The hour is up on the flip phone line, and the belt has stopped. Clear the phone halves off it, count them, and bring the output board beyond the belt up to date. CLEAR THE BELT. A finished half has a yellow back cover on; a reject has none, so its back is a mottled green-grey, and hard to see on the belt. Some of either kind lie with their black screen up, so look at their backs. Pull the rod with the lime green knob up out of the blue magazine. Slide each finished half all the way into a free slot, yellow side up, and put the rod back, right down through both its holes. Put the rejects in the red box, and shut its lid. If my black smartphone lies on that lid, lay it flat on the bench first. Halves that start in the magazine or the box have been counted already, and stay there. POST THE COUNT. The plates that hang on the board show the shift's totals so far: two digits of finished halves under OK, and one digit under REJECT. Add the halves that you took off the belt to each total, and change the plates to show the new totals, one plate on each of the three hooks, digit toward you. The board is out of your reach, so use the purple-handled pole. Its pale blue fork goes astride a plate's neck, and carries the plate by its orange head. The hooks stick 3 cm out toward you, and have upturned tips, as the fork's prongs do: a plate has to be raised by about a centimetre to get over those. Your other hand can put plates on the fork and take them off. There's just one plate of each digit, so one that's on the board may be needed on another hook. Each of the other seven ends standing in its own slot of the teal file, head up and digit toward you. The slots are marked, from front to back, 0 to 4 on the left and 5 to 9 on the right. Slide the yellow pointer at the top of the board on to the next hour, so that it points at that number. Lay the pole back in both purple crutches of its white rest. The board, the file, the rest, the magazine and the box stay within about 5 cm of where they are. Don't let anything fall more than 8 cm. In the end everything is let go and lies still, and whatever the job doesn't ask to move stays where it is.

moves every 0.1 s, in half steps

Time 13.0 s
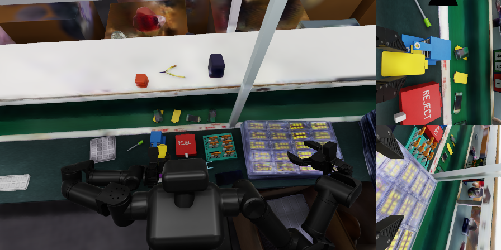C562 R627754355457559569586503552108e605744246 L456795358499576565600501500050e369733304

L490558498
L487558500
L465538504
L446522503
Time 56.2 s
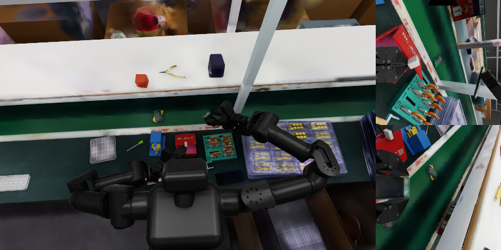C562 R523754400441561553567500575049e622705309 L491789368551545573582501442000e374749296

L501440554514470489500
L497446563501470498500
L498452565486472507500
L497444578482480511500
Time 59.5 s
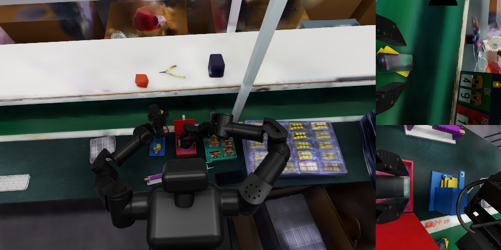C562 R483804381437578496493499600049e594718344 L444802434480567571597501526075e396754322

R497520496 L484544534477496493500e536500528
R497508496 L486526525485496495500
R496502498 L491510514493498497500
R496500498 L495498506
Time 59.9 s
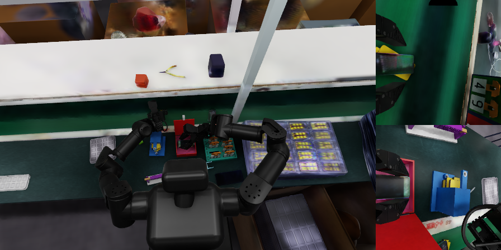C562 R483806380438578496493499600049e593719344 L442807438481575564596501527075e401754326

R496500498 L499496502
L499496502
L499496502
L499496502
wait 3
R498504499
R498506499
R498508499
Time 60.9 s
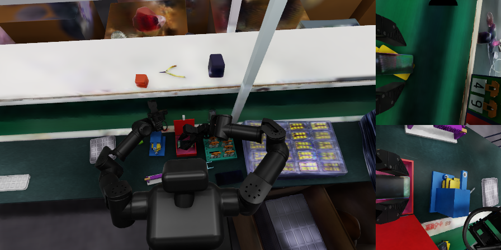C562 R482806380437578496492499600049e593720344 L442807438482575564596500527075e401754326

R500510500
R498510499
R500508500
R500506500
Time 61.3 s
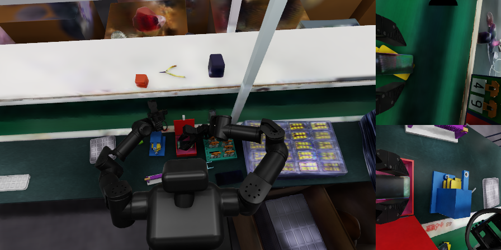C562 R482808380437578496492499600049e592721344 L442806438482574564596500527075e401754326

R502508501
R500510500
R500510500
R500508500
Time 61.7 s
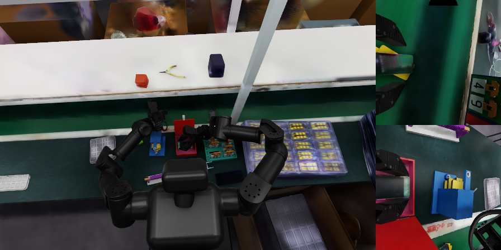C562 R482809380437578496492499600049e592721344 L442806438482574564596500527075e401754326

R502508501
R502510501
R502508501
R502508501
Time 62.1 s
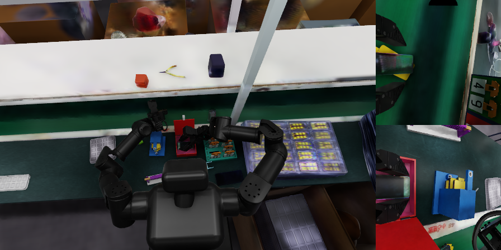C562 R482811380437578496492499600049e592722344 L442806438482574564596500527075e401754326

R499508502
R500510500
R500508500
R502510501
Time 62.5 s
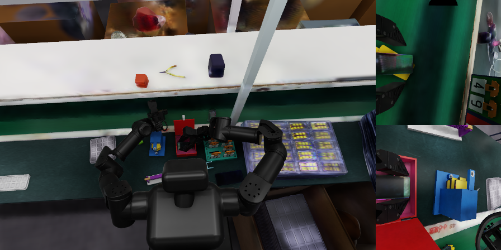C562 R482812380437578496492499600049e591723344 L442806438482574564596500527075e401754326

R501508503
R502506501498502499514
R502502501498502499511
R500500500500500500508
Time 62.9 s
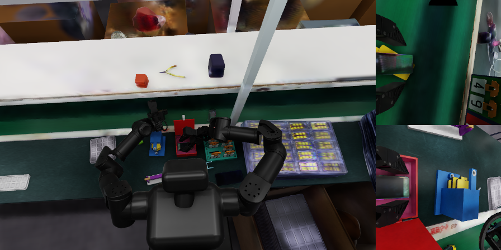C562 R482813380438578496493500600057e591723344 L442806438482574564596500527075e401754326

hold
hold
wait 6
R502480501 L498520510500500500492
R502462501 L495538520502498501492
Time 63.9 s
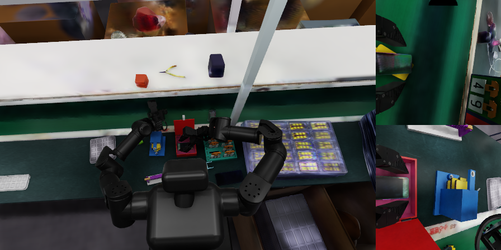C562 R482811379438578496493500600058e591722344 L441808440481574565596500528072e402754326

R500440504 L495544511499498502494
R500430504 L499540502
R500442504 L500524500
R500460504 L502512496
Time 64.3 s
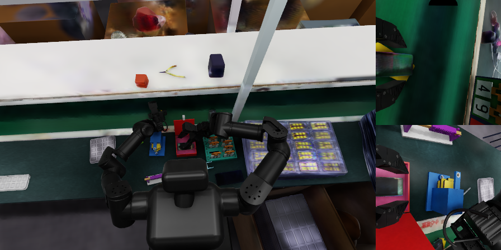C562 R482800380437578496493500600058e593717344 L441814441481574564596501528068e404755327

R504482502 L504506497500500500462
R502492501 L504506497500500500462
L504504497500500500471
L503504499500500500482
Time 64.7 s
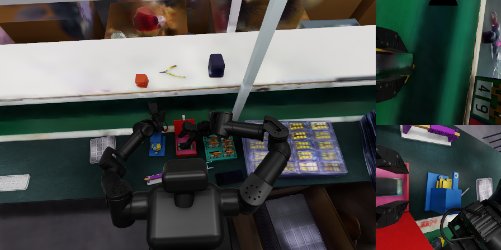C562 R482799380437578496493499600058e594716344 L441814441481574564596500528049e404755327

L503504499500500500482
L501504498500500500482
hold
hold
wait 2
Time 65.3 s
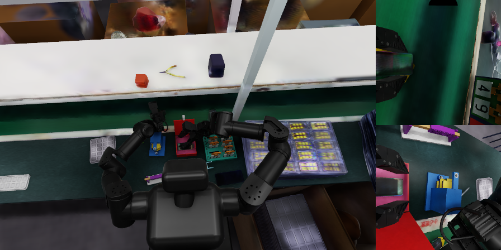C562 R482799380437578496493500600058e595716343 L441814441481574565596500529049e404755326

R515496505502514501518 L502478492
R528494511502528501518 L504454486502500501490
R549490514503546504513 L510414474522502506490
R563488516504560506505 L514390460538502509490
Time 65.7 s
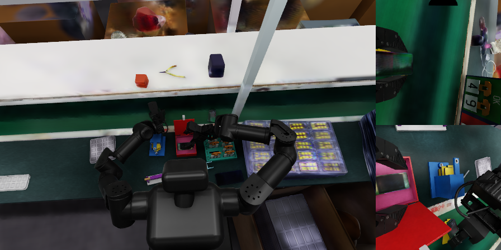C562 R489796384438577515520497598074e601716338 L441802437478567571596501529049e399755323

R573490514504564506500 L527384453528510506490
R571490513504566506500 L533378458516518503490e465492477
R571488513504566506500 L527360475510522502490e469476495
R572488512504566506500 L524360478502524501490
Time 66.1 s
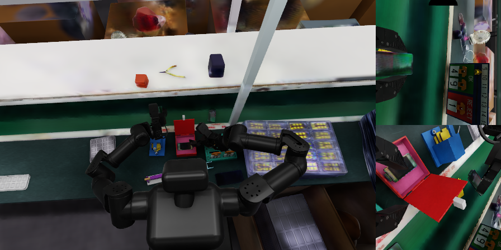C562 R503794388448573544561495579075e610718328 L448783428485560578599502517049e392754318

R571490513504566506500 L536372470501538503490
R569492513504566506500 L551386458501552503490
R568494519504566506500 L559430446498560504490
R565496526504564506500 L559458444497562505490
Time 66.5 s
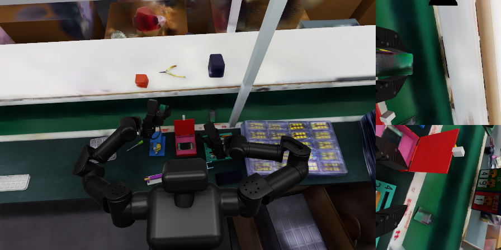C562 R522790394479568570594495533075e612722324 L461764416518564575596504474049e383741319

R556502559504558506500 L563482437495564506490
R549508589504554506500 L565482437496566505490e492476507
R537510614505542504500 L562486438495566506490e504482515
R521516625503530504500 L564484439496564505490
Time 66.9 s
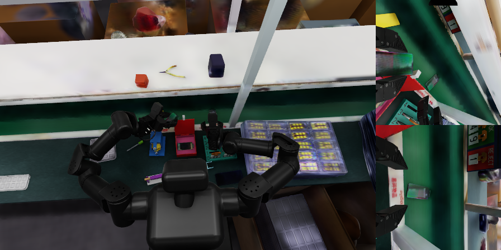C562 R532792413502567575600498498075e604727331 L475764401549569554571504430049e381735321

R518526627498526504500 L566488440496564505490
R515534624494522504500 L568498435495566506490
R512552587483514503500 L565532437495560506490
R508564554476506504500 L560566442496556505490
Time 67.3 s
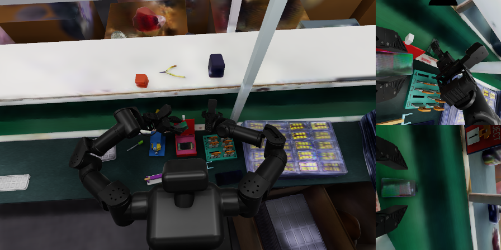C562 R535802434509574567599500486075e593729341 L489768388565572524532503405049e383732326

R503552530481502502500 L545602451494544504490
R503532521488502501500 L530616465494530504490
R498516510495500502500 L520610476495520502490
R497502505 L515594483497514501490e519544493
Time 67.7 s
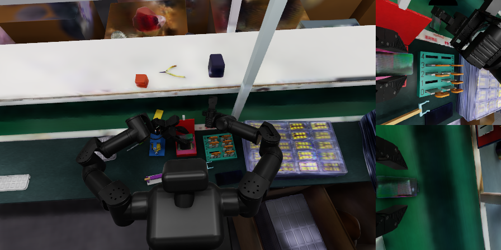C562 R536808437509579561599500485075e589729343 L495790382566574508511501401049e387737326

R496500500 L506580492499508502490e516544490
R496500500 L507570494
L502552501
L500540500
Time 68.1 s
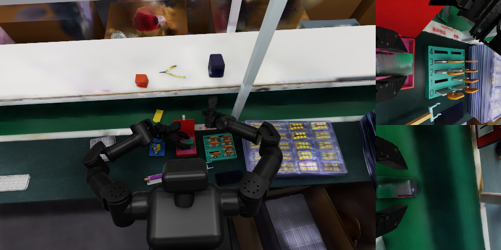C562 R535808437509579561599500485075e589730343 L496804380566575505508500400049e389743325

L500518504
L502502505
L502494505
L502494505
L501494507
L501494507
L500494504
L500496504
L501496503
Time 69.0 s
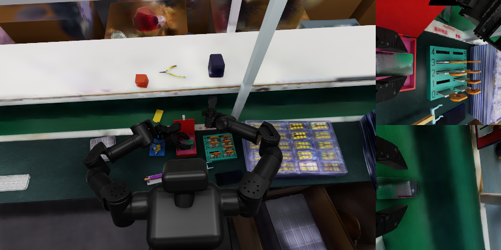C562 R535808437509579561599500485075e588730343 L496805380566575505508500400049e389744324

hold
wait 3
L502504501
L502510501
L503516499
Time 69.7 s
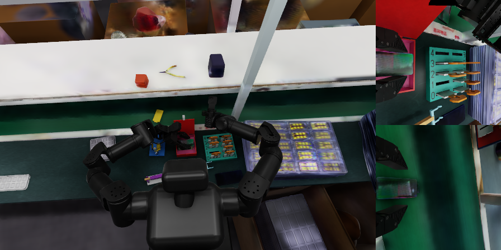C562 R535808437509579561599500485075e588730343 L496805381566574506508501400049e390744325

L502516496
L502516496
L502516496
L500518496
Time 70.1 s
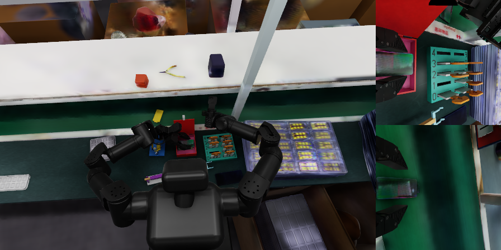C562 R535808437509579561599500485075e588730343 L496808381566574506508501400049e390745324

L500518496
L500516496
L500516496
L499518497
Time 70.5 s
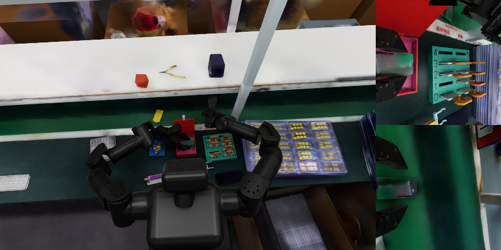C562 R535808437509579561599500485075e588730343 L496810381566574506508501400049e391746324

L500520496
L500516496
L500510496498500499514
L500506496498500499510
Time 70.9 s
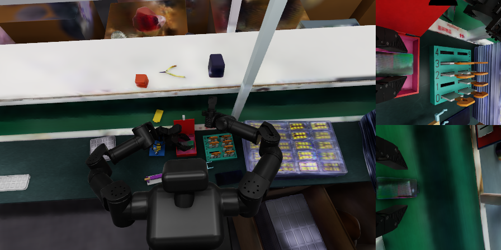C562 R535808437509579561599500485075e588730343 L497812381567574506508500400053e391747324

L500504496499500502508
L499504497
hold
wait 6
R504518511498500499493 L500480500
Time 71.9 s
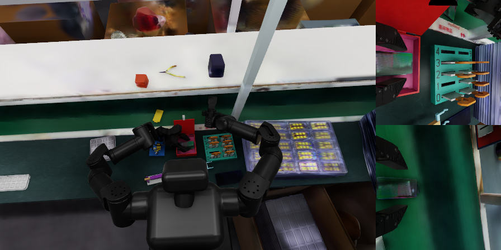C562 R535809438509579561599501485074e588730344 L496812380566575505508500400058e391746324

R508536521498500499493 L500462500
R509540513499502497494 L501438503
R505538503 L498428504
R499522497 L500440504
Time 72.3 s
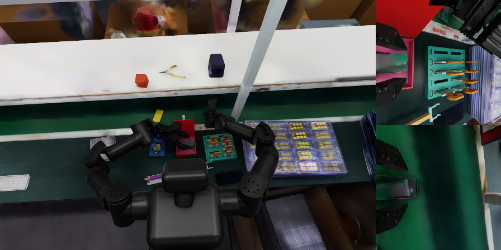C562 R536815440510579561599500484068e585732345 L496801380566575505508500400058e389743325

R502508496 L501460503
R502500501500500500461 L500482500
R502500501500500500462 L499490502
R502500501500500500471 L499496502
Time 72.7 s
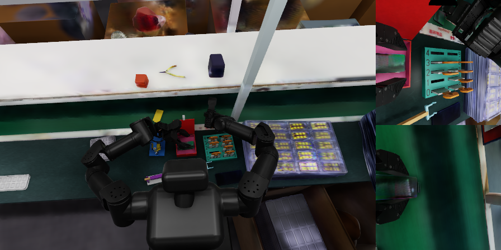C562 R536816440510579561599500484049e585732344 L496798381566575506508500400058e389742326

R503500499500500500482
R503500499500500500482
R500500500500500500482
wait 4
R500476496 L492486489502494490517
R498450490503500499490 L483474481505488480517
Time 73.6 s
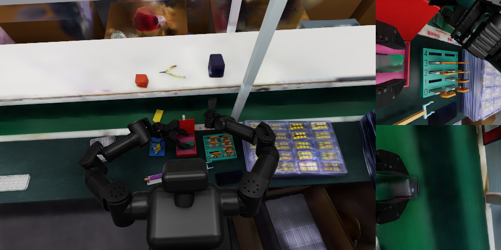C562 R536814439510579561599499484049e586731344 L495795380570571509511501401066e385741321

R495410478519498498490 L457466480507472470513
R493386464530498497490 L440456481508458464505
R483382452523490498490 L416478518504448478500
R475378455516480499490 L408496554501444489500
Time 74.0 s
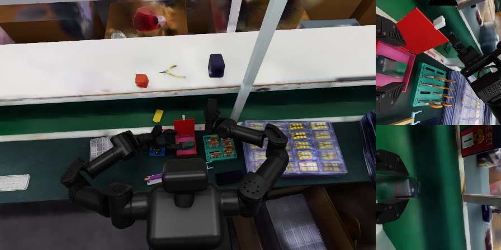C562 R534795432510569572599499487049e595727340 L484789380576557532538501408075e372740303

R469372461507468499490 L407508580496444498500
R463374461499458497490 L408516587494446504500e500510482
R452406456500446496490 L408516594496446505500e508520493
R444440445500438496490 L408516594496446503500
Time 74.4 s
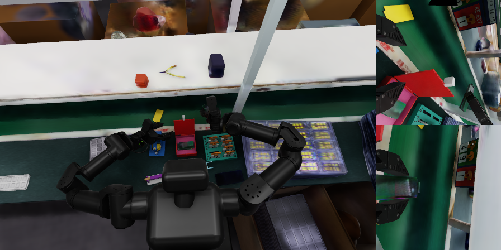C562 R523772421483569571597497525049e606714334 L461791402553558561576499435075e371741299

R445476434496434494490 L408518594494446504500
R446486437496434494490 L408516594494446504500
R446492437496434494490 L417524592490450507500
R446492437496434494490 L425538589488454507500
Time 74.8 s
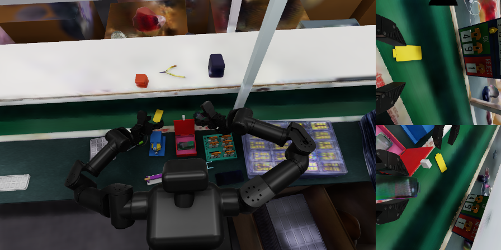C562 R510771406454573551571496570049e610708331 L443796420524565572595500468075e377746305

R446494437496436494490 L462554568481474507500e561538559
R444494436496434494490 L490570544474490508500e563528565
R440504434494432493490 L500552529480496504500
R441510437494434493490 L500532520488498503500
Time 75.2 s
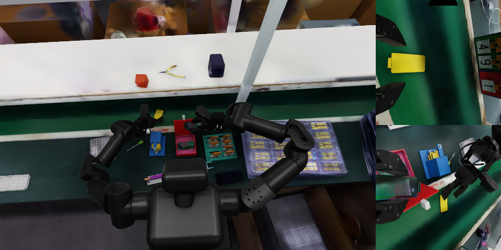C562 R498772391439577520528498596049e607706334 L440807429516575564597500476075e387751315

R449552443496444494490 L498518508492500503500
R454586452497450496490 L502508501
R469604457494464495490
R480596471495478496490 L501504498
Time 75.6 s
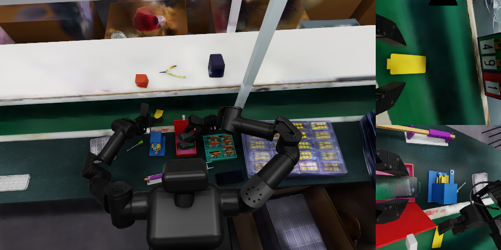C562 R490787382438579499496498600049e601710339 L440808430515577563597500476075e388751318

R488584483496488498490 L501504498
R495578491 L501504498
R498562495
R500546496
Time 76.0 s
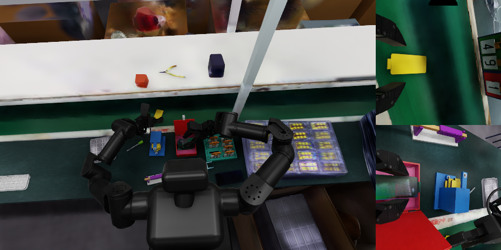C562 R489801381439579495493500600049e598716341 L440809430515577562597500476075e388751318

R499522497
R498508499
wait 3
R497502501
R497506501
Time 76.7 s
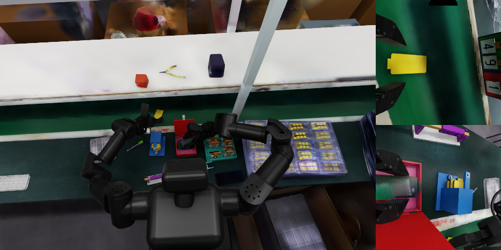C562 R489803381439579495493500600049e597717341 L440809430515577562597500476075e388751318

R498508499
R498510499502502501490
R498510499
R500508496
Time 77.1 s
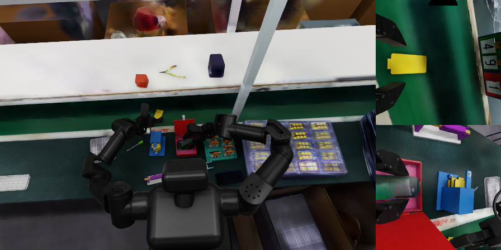C562 R488805381439579497494499600049e597718341 L440809430515577562597500476075e388751318

R501506498
R500508500
R500510500
R501510498
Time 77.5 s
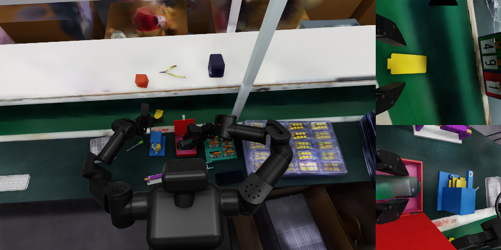C562 R488806381439579497494499600049e597719341 L440809430515577562597500476075e388751318

R501508498
R500510500
R500510500
R500508500
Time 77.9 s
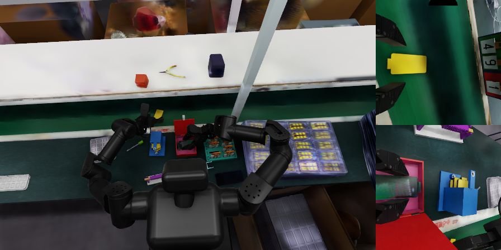C562 R489808381439579497493499600049e596719341 L440809430515577562597500476075e388751318

R500506500
R500508500
R500510500
R501510498
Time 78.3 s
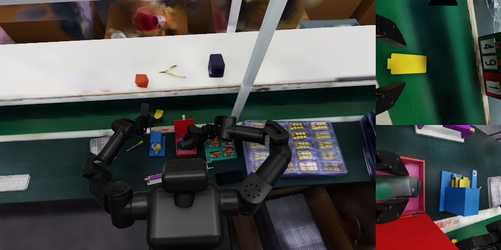C562 R489809381439579497494499600049e596720341 L440809430515577562597500476075e388751318

R501508498
R500508500
R500506500500500500514
R498502499500500500511
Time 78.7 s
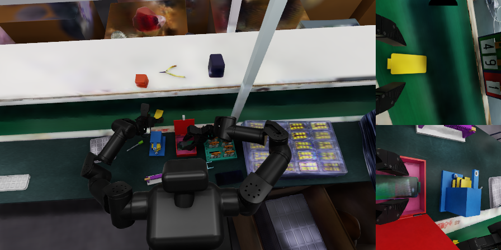C562 R489810381439579497493499600050e596721341 L440809430515577562597500476075e388751318

R498500499500500500508
R500502500
hold
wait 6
R500480500 L502518510500500500492
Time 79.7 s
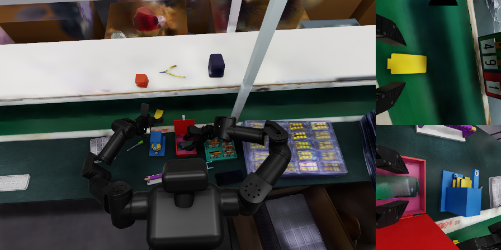C562 R489810381439579497493499600058e596720341 L440809430515577562597501476074e389751318

R501460498 L504538520500502500492
R499438502 L503542512500502500494
R500428504 L500534504
R500440504 L500518500
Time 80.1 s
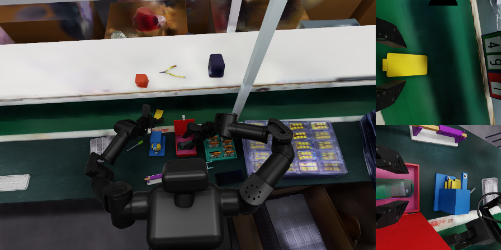C562 R488800380439579496493500600058e598716341 L441816432515576563597501475068e391752319

R502458505 L502508496
R503480504 L500500500501500498462
R501490503 L500500500501500498462
R502496501 L500500500500500500471
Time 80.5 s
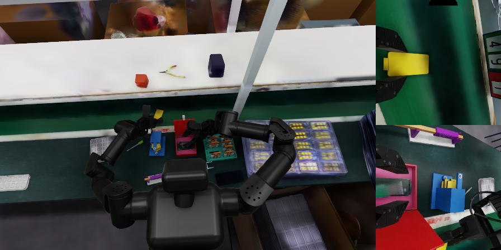C562 R488796380439579496493499600058e598714341 L441817432516576563597500475049e391753319

R502496501 L500500500500500500481
R501496503 L500500500500500500481
R501496503 L500500500500500500481
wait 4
L498476495
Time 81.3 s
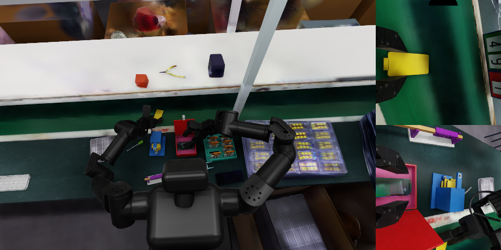C562 R488796381439579497493499600058e598713341 L441816432516577562597500475050e390752318

L496450489503500499490
L490412478518500495490
L488392459528500491490
L474406428522498495490
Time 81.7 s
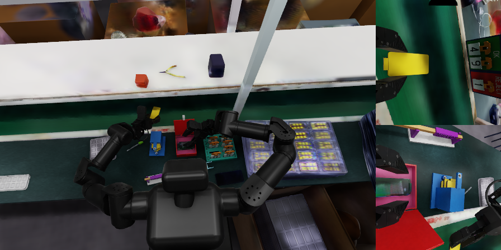C562 R488796381439579497493499600058e598713341 L438799425518568571597500476050e380749308

L463420410512494497490e433472402
L450438399503492499490e436454406
L444450394496490500490
L446460389492490503490
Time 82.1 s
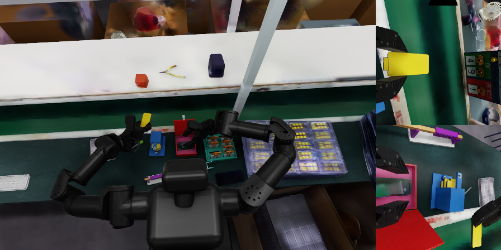C562 R488796381439579497493499600058e598713341 L427787404513567573599499483050e367735290

L455466384492490503490
L483490381492490503490
L505510418492496503490
L516526404488496501490e508394511
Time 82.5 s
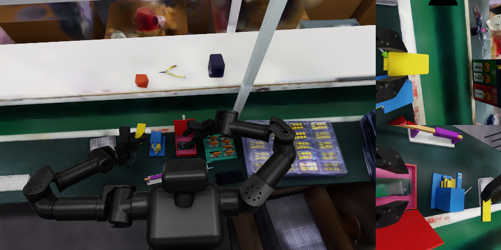C562 R488796381439579497493499600058e598713341 L423783386508570571599500489050e360705283

L527526391490488502490e506442505
L549544371486488502490
L554544389487492499490
L548540407490494498490
